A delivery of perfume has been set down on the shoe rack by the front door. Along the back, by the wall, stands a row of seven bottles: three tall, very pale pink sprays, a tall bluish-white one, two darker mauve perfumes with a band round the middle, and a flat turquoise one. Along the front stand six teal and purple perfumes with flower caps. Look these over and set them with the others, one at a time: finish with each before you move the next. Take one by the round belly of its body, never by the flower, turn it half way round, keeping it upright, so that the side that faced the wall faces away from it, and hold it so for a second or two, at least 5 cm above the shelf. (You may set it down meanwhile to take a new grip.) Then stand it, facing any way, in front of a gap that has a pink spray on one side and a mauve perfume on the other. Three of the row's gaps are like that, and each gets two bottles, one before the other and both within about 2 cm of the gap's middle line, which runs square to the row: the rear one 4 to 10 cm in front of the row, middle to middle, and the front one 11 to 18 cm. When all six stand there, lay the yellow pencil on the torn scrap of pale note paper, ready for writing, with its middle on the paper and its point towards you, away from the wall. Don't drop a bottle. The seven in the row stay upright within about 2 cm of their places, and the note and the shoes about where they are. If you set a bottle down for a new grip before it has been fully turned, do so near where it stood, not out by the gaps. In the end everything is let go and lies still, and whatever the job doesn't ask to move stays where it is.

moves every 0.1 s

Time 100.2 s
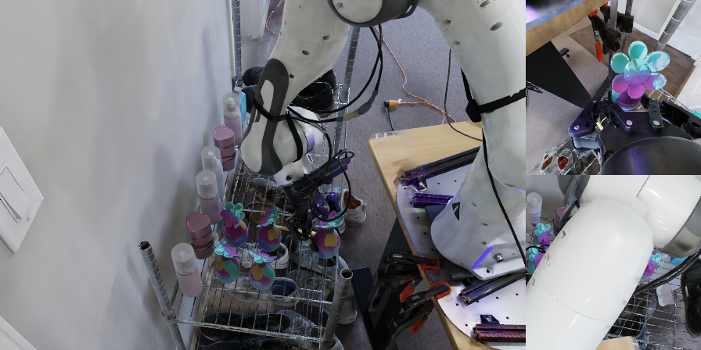C551 R537740395546571447426499433063e542581409

R489495546501450498490
R487497546500449499490
R487500546499448499490
R487502547499448499490
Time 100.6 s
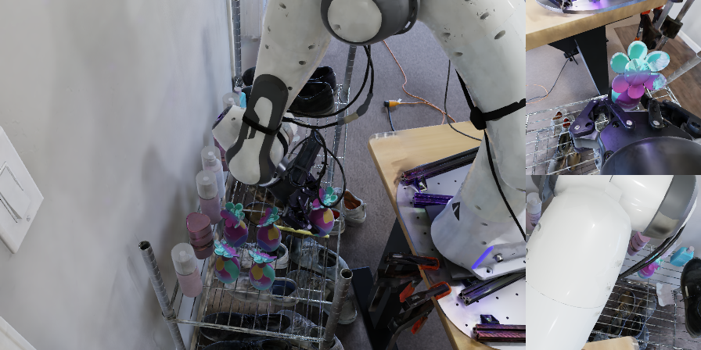C551 R535737408566572478467500406063e538581400

R488503547499448498490
R487503547499448498490
R486503547499447498490
R483504546499447499490
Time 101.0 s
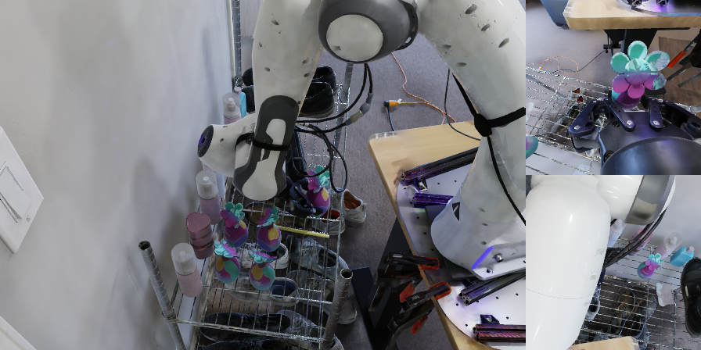C551 R533735423570570514518501402063e535582393

R483505544499447500490
R484505542498447500490
R485503540498447500490
R485502538497447500490
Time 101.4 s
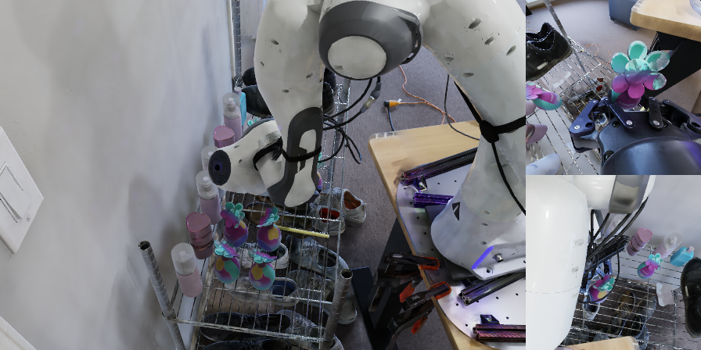C551 R529736438554569548565502424063e534581386

R485500536497447499490
R485499530497452499490
R486499524498457500490
R487501516498466500490
